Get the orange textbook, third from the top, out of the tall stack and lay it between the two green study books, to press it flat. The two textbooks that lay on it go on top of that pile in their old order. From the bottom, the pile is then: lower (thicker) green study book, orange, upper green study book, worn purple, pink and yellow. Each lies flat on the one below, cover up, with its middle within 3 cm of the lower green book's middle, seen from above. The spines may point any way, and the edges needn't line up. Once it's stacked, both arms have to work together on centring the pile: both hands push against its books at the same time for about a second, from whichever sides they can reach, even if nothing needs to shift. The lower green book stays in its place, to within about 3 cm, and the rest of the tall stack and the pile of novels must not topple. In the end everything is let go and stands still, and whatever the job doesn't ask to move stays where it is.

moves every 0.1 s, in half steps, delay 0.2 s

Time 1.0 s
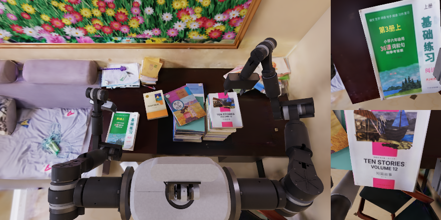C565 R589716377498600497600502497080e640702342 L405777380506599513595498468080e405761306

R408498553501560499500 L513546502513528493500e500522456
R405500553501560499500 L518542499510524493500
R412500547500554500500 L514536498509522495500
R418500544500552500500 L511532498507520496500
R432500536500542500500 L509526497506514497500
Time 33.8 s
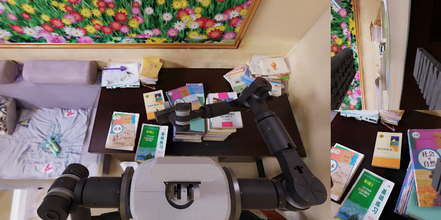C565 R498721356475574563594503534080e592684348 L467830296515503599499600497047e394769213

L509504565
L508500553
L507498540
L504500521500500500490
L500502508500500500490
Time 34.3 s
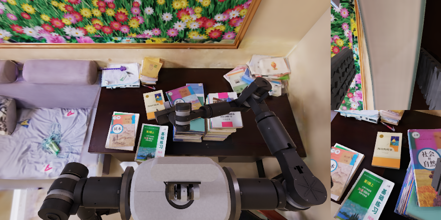C565 R498721356475574563594503534080e592684348 L469832310515500599500600500047e398773223

L500504503500500500471
L499504501500500500474
L500504500500500500476
L500502500500500500481
L500500500500500500481
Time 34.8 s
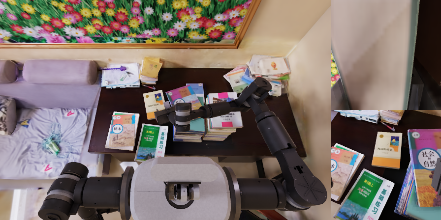C565 R498721356475574563594503534080e592684348 L469833312515500599500600500020e399773224

L500498500500500500481
L499486499
L499476499503500500490
L494456497506500500490
L494442497506500500490
L495454494
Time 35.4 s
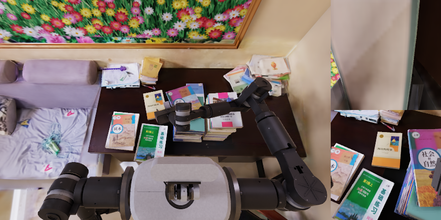C565 R498721356475574563594503534080e592684348 L469830312515500599500600500020e397773223

L497470494503500497490
L497486497
L499494499
hold
hold
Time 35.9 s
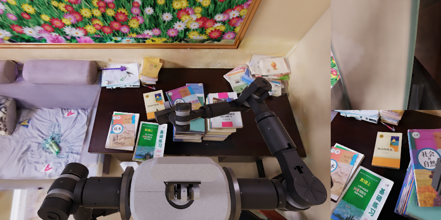C565 R498721356475574563594503534080e592684348 L468822312515497599500600503020e393771220

hold
L493494504
L484490507
L463480516500498503490
L444470522
L420466531499498501490
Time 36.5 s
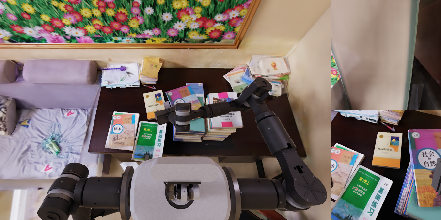C565 R498721356475574563594503534080e592684348 L466820313515497599501600503020e390770219

L401466538494498503490
L393470540491500503490
L390472543490500501490
L388474544489498502490
L390476543487498504490e399450529
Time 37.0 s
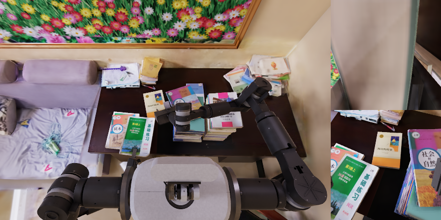C565 R498721356475574563594503534080e592684348 L443812322513503599500600497020e370763219

L403478536489498502490e407452535
L417482534491500503490
L441496528
L460510521497500503490
L480526516
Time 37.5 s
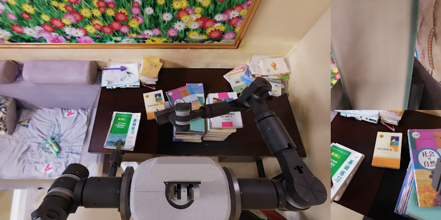C565 R498721356475574563594503534080e592684348 L418808332511513599498599487020e349752224

L494536514
L500528511
L501512507497500500490e498504515
L500508508490500501504e490496510
L500508511486502502500
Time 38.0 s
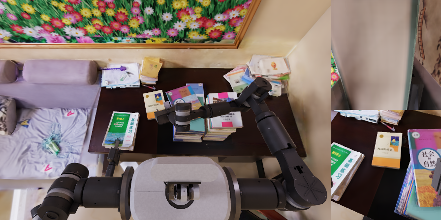C565 R498721356475574563594503534080e592684348 L414814335511515598497599485020e348752228

L501508510483500502514
L501510513480500502505
L501510513480500502510
L500508511480500502509
L501506510484500501511
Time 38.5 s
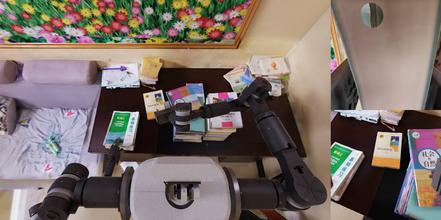C565 R498721356475574563594503534080e592684348 L415817338511530595496595470032e346751229

L501504507487500501507e489496518
L501502504493500501500e491498517
L503496503
hold
hold
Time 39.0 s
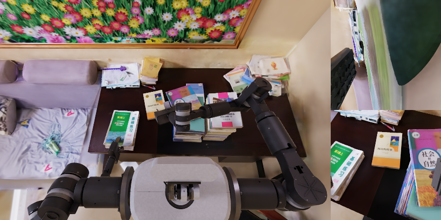C565 R498721356475574563594503534080e592684348 L415818340510541591495591459047e344750231

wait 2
L498500489
L496500479
L496500463
L495498450
L495498447
L495498447501500499500e482480489
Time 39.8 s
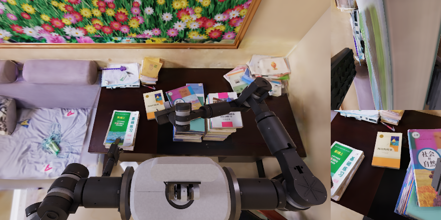C565 R498721356475574563594503534080e592684348 L414817335510540591494592460047e343748229

L497482462509500497500e482482501
L499472476513504499500
L499456484521504496500
L499440487528504495500
L507448499523506498500
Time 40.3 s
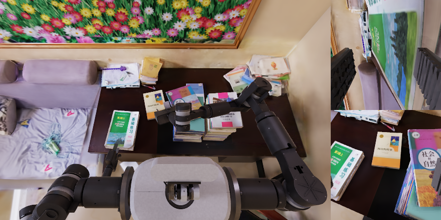C565 R498721356475574563594503534080e592684348 L414811326511531594496595469047e339744227

L514460509516506499500
L530470532507510499500e493506539
L545480551499512501500e493512554
L563476576494516503500
L576476587491518503500
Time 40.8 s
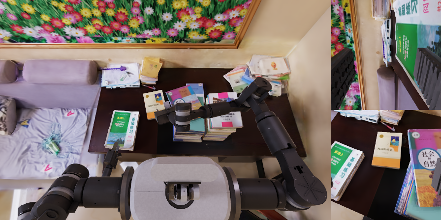C565 R498721356475574563594503534080e592684348 L417801328517517597496599483047e337743229

L576472593491518503500
L579472596490520501500
L580470598490520501500
L580470595491520503500
L583466595493522501500
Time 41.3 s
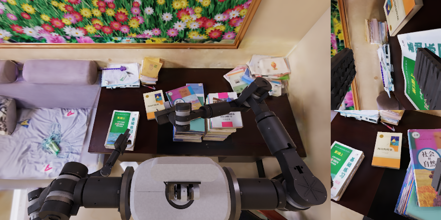C565 R498721356475574563594503534080e592684348 L436797349533528590488596475047e340749245

L583468595493524501500
L578468583496538501500
L571466573500550500500e493462610
L557470564504554499500e496462589
L553466554509556495500
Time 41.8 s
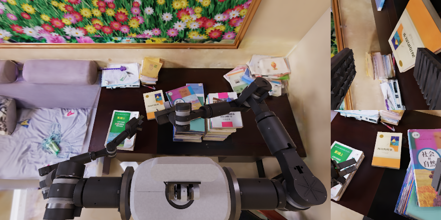C565 R498721356475574563594503534080e592684348 L460790372558537573478593471047e345750276

L565462543513550488500
L581452540515538478500
L595448523517524468500
L597446513517514462500
L582458508510508469495
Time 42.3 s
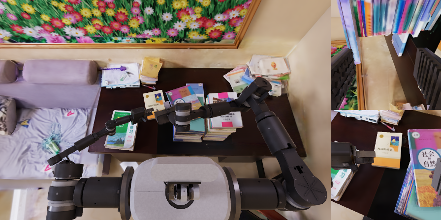C565 R498721356475574563594503534080e592684348 L479781381588522542479597492047e355753289

L570468508507504475495
L548482507503502486500
L532492511e526504514
L515498505
L506498500
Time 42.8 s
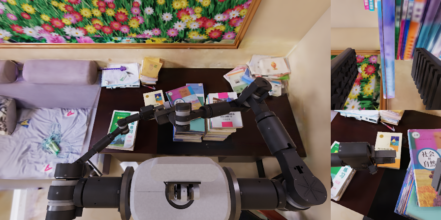C565 R498721356475574563594503534080e592684348 L496773383593500536500600501043e378767286

hold
hold
L508502506
L517504512
L533504524
L546504531
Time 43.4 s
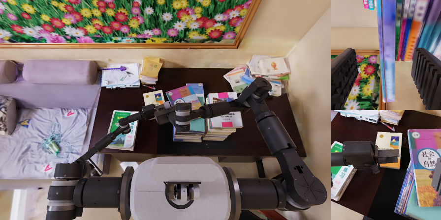C565 R498721356475574563594503534080e592684348 L498773384593500536500600500043e379766288

L554500532
L554496526
L547494519
L538496514
L521498508500500500460
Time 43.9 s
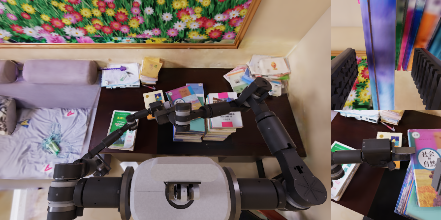C565 R498721356475574563594503534080e592684348 L510774391593500536500600500043e390766295

L508498503500500500460
L503498500500500500474
L500498500500500500482
L500498500501500501482
L500500500501500501482
